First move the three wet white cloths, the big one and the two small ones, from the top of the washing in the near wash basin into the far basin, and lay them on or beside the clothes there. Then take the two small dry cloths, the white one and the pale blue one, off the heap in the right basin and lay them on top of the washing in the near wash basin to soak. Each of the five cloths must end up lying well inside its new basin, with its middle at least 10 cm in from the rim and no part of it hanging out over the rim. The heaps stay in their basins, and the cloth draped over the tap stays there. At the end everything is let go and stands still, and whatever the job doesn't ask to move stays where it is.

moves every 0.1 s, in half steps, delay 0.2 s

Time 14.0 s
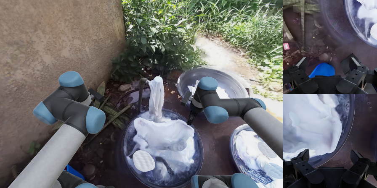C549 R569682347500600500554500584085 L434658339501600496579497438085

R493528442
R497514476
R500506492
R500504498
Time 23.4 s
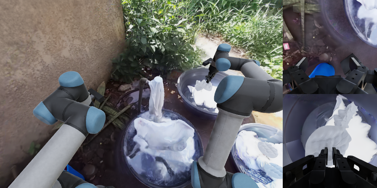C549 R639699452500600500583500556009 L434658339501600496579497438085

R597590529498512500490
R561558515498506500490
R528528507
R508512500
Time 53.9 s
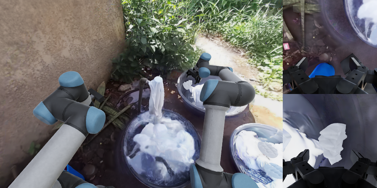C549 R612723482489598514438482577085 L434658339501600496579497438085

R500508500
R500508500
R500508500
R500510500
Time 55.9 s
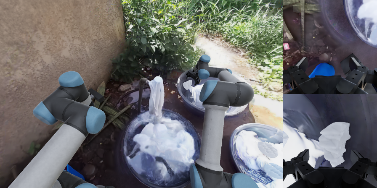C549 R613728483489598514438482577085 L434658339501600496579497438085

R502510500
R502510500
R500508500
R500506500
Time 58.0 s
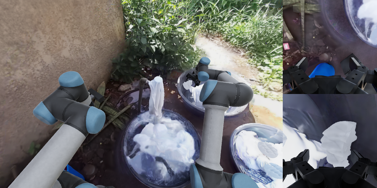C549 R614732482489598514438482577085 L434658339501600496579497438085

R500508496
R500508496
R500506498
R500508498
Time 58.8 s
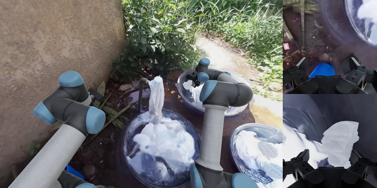C549 R614734482489598514438482577085 L434658339501600496579497438085

R502510496
R502512494
R502512494
R502514494
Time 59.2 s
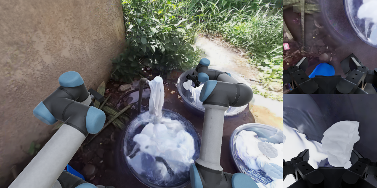C549 R614735482489598514438482576085 L434658339501600496579497438085

R500500500500500500500
hold
hold
hold
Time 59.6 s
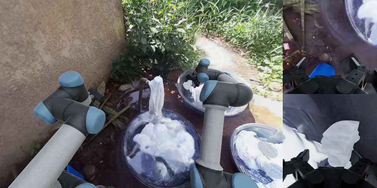C549 R614735482489598515438482576085 L434658339501600496579497438085

hold
hold
hold
hold
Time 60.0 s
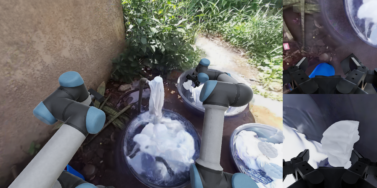C549 R614735482489598515438482576085 L434658339501600496579497438085

hold
hold
R500500500500500500483
R500500500500500500483
R500500500500500500484
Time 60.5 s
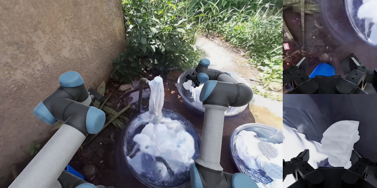C549 R614735482489598515438482576083 L434658339501600496579497438085

R498498500
R500502498
hold
hold
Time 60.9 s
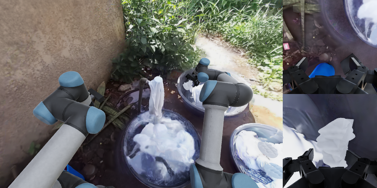C549 R613734483489598515438481576068 L434658339501600496579497438085

hold
hold
hold
hold
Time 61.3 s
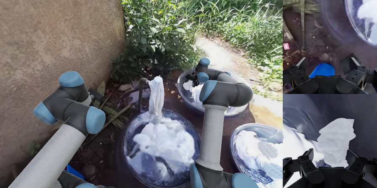C549 R613734483489598515438482576068 L434658339501600496579497438085

R498500500500500500483
R498500500500500500483
R500498500500500500468
R500498500500500500482
R500498500500500500460
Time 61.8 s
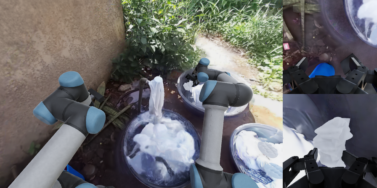C549 R613734483489598515438482576049 L434658339501600496579497438085

R500496500500500500465
R500496500500500500468
R500496500500500500482
R500496502
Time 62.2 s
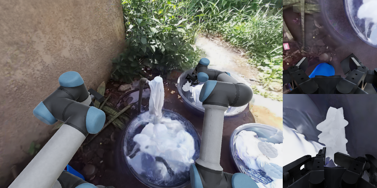C549 R613734482489598514438482577002 L434658339501600496579497438085

R500496502
hold
hold
hold
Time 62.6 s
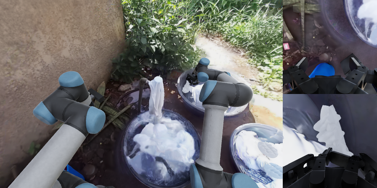C549 R613734483489598514438482577000 L434658339501600496579497438085

hold
hold
hold
hold
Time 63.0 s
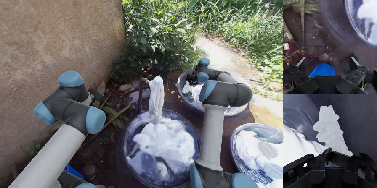C549 R613734483489598514438482577000 L434658339501600496579497438085

hold
hold
hold
hold
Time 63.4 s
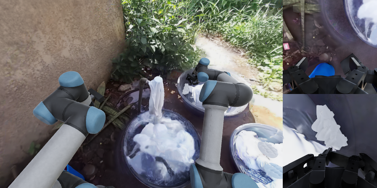C549 R613734483489598514438482577000 L434658339501600496579497438085

hold
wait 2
R498494496502508502514
R496490494502516504512
R493482488504530508532
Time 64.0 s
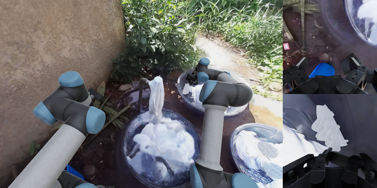C549 R613733483489598514439482577001 L434658339501600496579497438085

R493478486503536510520
R493476482503540512540
R495476482503540510528
R493480482503540510540
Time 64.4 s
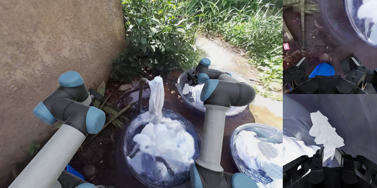C549 R611730480486597519457477587033 L434658339501600496579497438085

R493484482503542510533
R491488483503540512530
R491492485503538510518
R493496490502526508508
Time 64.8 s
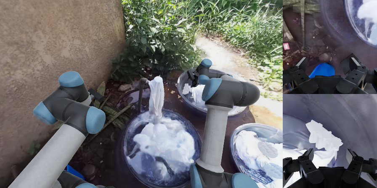C549 R609727478486596524480473594072 L434658339501600496579497438085

R493500490502524506500
R491502489502522506500
R491502489502526506500
R494500494502516504500
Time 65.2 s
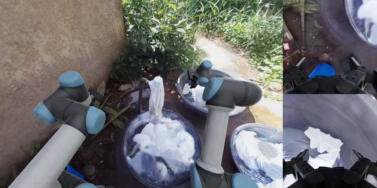C549 R607726476485595529501471596085 L434658339501600496579497438085

R494502494502514504500
R492504494502514504500
R490504493502516504500
R490504493502516504500
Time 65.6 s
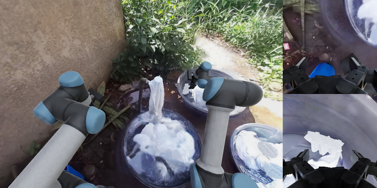C549 R606726475486594531513470595085 L434658339501600496579497438085

R492504494500514504500
R494502496500510502500
R496502496500508502500
R494502496502508502500
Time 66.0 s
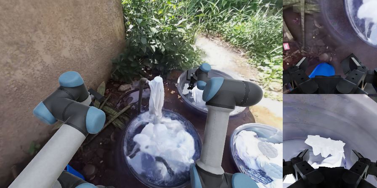C549 R605727474486593533522470593085 L434658339501600496579497438085

R494504496502508502500
R494502496502508502500
R496502496500508502500
R496504494500510502500
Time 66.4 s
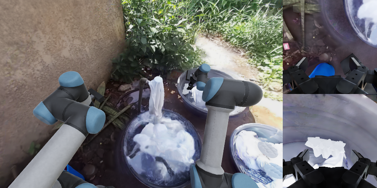C549 R604727474487593535527469591085 L434658339501600496579497438085

R494504496500508502500
R494504496500508502500
R496502496
R496502496500506502500
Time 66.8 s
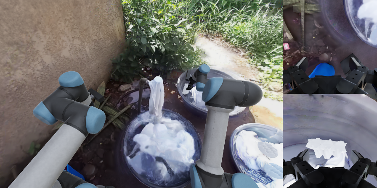C549 R603728473487593535532470590085 L434658339501600496579497438085

R494502496502508502500
R494502496502510502500
R494502494502508502500
R496502496
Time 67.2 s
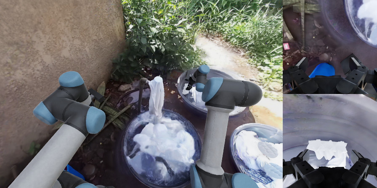C549 R602728473488592537537470588085 L434658339501600496579497438085

R498502496
hold
hold
hold
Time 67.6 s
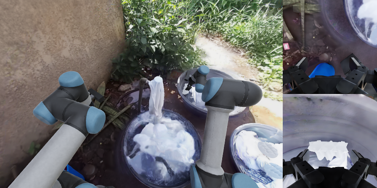C549 R602728472488592537539470587085 L434658339501600496579497438085

hold
R500506500502502498460
R500510502504502498460
R500514502504502498460
R500518500504502498475
R500520498504502498490
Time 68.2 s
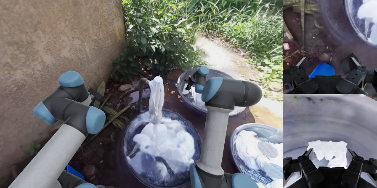C549 R602728473489591540539467586052 L434658339501600496579497438085

R498522498
R498522498502500498500
R498522498
R500520498502502498500
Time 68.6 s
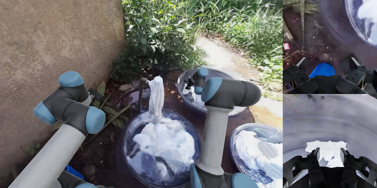C549 R602730473491590542540464585043 L434658339501600496579497438085

R500520498
R498520498
R498520498500500500500
R498518498
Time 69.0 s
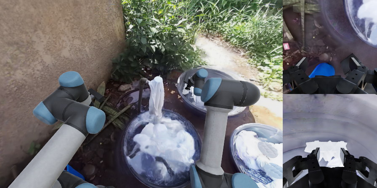C549 R602731473492589544540462584043 L434658339501600496579497438085

R500516498
R500518498500500500500
R500518498
R500520498502502500500
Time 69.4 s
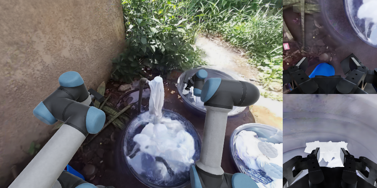C549 R602732474492589545540461583043 L434658339501600496579497438085

R500518498
R500520498502502498500
R498520498
R498520498
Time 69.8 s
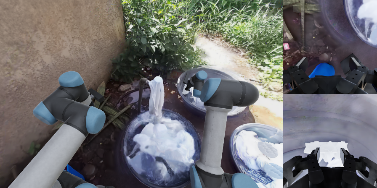C549 R602733474493588547540460582043 L434658339501600496579497438085

R498516496
R500514498
R500512498
R500512498
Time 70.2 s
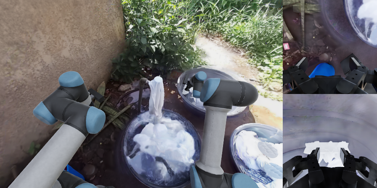C549 R602734474493588547540459582043 L434658339501600496579497438085

R500508498
R500506498
hold
hold
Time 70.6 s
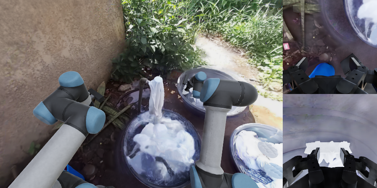C549 R602735474493588547540459582043 L434658339501600496579497438085

hold
hold
R500502500
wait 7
R500510506
R500510508
R500508506
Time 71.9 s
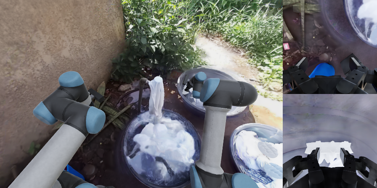C549 R602735474493588547540459582043 L434658339501600496579497438085

hold
R498502500
R498502500
R500502500
R500502502
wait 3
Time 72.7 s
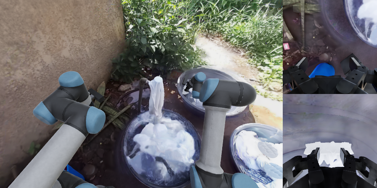C549 R602737475493588547540459582043 L434658339501600496579497438085

hold
R500502500
hold
R500500500
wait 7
R500500500496498502500
R500502500492498504500
R500502500492498504500
R502502502
hold
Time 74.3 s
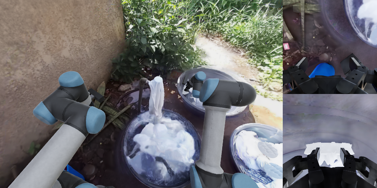C549 R602737475492590544540463584043 L434658339501600496579497438085

hold
R502502500
hold
R502502500500500500460
R502502500500500500460
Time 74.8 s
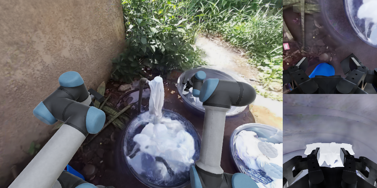C549 R602737475491590543540463584043 L434658339501600496579497438085

R502502500500500500460
R502498494500500500473
R502498496500500500487
R500500494500500500489
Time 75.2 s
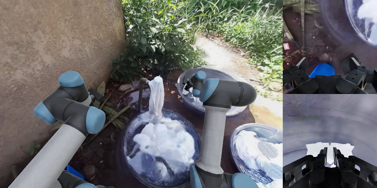C549 R602736474492590544540463584011 L434658339501600496579497438085

R500502494498500500489
R500502498500500500489
hold
R500502496
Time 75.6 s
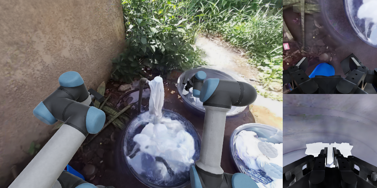C549 R602736474492590544540463584011 L434658339501600496579497438085

R500504496
R500504496
R500504498
R500504498
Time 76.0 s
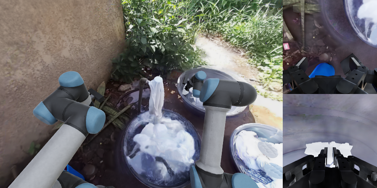C549 R602736474492589544540462584011 L434658339501600496579497438085

R500506498
R500506496
R500506496
R500506496
R500500500
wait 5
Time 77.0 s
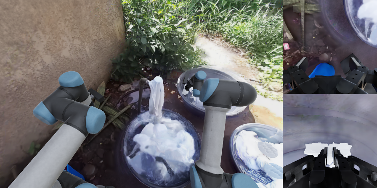C549 R602736475492589544540463584011 L434658339501600496579497438085

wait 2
R500478496
R500456494
R505424490500502500490
R507406490500504500490
R509410490496518502490
R510424493490532505491
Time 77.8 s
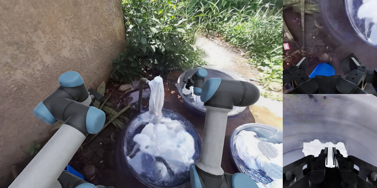C549 R602726473492590543541464584009 L434658339501600496579497438085

R511430491486540507491
R511424491486540507491
R511420491488540505491
R513418491488540505491
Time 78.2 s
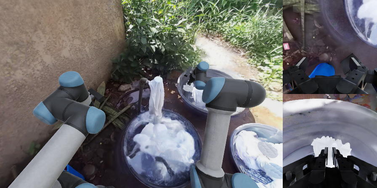C549 R604715471497593535559473576009 L434658339501600496579497438085

R519420487488540505491
R525422485488540505491
R531430482488540505491
R537434480488540505491
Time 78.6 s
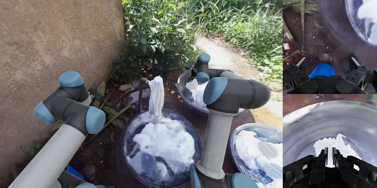C549 R606705468501596527576481562009 L434658339501600496579497438085

R545440476488540505491
R553442475488540505492
R557444473488540505500
R558444471488540505500
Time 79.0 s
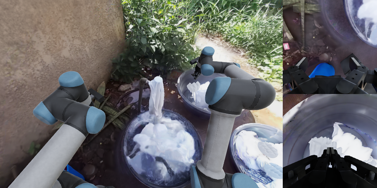C549 R614696463503599516591491540001 L434658339501600496579497438085

R500500500500500500500
R500500500500500500499
R496500504
R516478495498512502499
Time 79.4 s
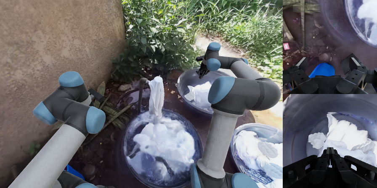C549 R616695461503599511594494533001 L434658339501600496579497438085

R502490502
R502490502
R504490500
R504490500
R502492500
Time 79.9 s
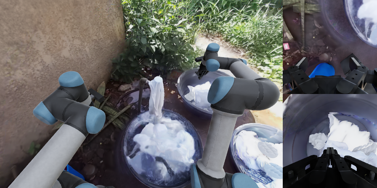C549 R618693460503600509596495528001 L434658339501600496579497438085

R502494500
R502494500
R502496500
hold
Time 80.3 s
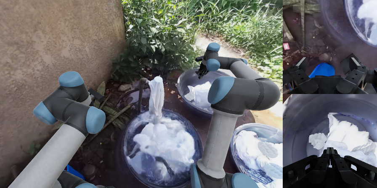C549 R619693460503599510596495528001 L434658339501600496579497438085

hold
hold
R496510498500488498540
R492522496498476498540
R490526495498474500540
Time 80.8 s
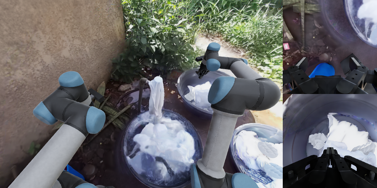C549 R619693460503599510595494529002 L434658339501600496579497438085

R488528495496474500540
R486534493496474500540
R486536493496474500540
R486538493496474500533
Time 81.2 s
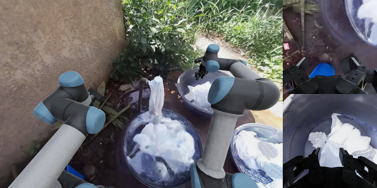C549 R617696460502600510589494545051 L434658339501600496579497438085

R484542493496472500521
R486540491496474500509
R484542491496474500500
R484542491494472500500
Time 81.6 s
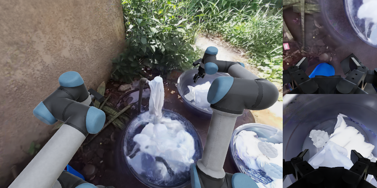C549 R616700459501600509580494560084 L434658339501600496579497438085

R484542493494474500500
R484540493494474500500
R484542493496472500500
R484540491496474500500
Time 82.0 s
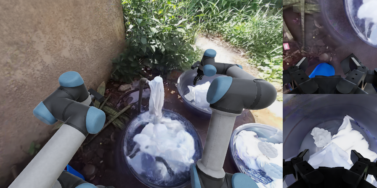C549 R614705458500600507570495571084 L434658339501600496579497438085

R484542491496474500500
R482542491494474500500
R484542491494474500500
R484538491496476500500
